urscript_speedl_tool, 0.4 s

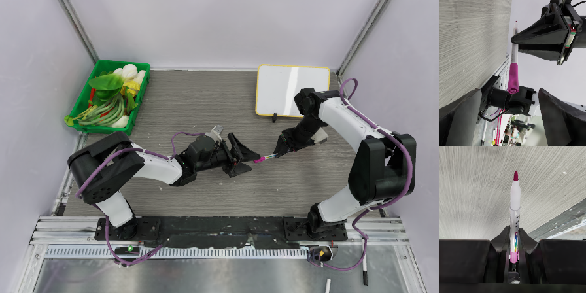R 213 717 385, -22 97 -9, 37 0 -93, 9. L 112 702 348, 89 28 36, 25 -96 11, 67. Camera 836, 1 87 50, 100 -1 0

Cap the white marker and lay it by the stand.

speedl(in_tool([0.000, 0.000, 0.000, 0.00, 0.00, 0.00]), a=5) # right
rq_move(255) # right
speedl(in_tool([-0.001, 0.001, 0.025, 0.00, 0.00, 0.00]), a=5) # left
rq_move(65) # left
